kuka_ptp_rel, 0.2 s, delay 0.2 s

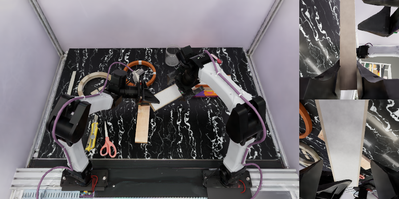R joints 26 105 98 -67 1 83, 349 -94 172, 27 11 -96, -80 -53 -29, 86. L joints -25 104 55 21 58 -55, 305 -4 152, 9 -96 -25, -17 -26 95, 22. Camera -174 7 949, 52 2 -85, 1 -100 -2

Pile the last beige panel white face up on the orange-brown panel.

R: PTP_REL {A1 0.14, A2 0.30, A3 -0.83, A4 1.11, A5 0.05, A6 0.15}
R: GRIP(86.8)
L: GRIP(0.0)
